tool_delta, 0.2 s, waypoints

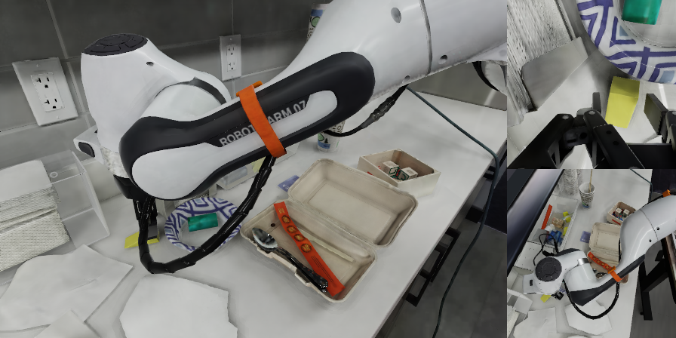R -199 391 406, -13 98 18, 37 22 -90, 47. Camera 431, 0 54 84, 100 -1 0

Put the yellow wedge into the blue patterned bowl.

R498503513499498501499
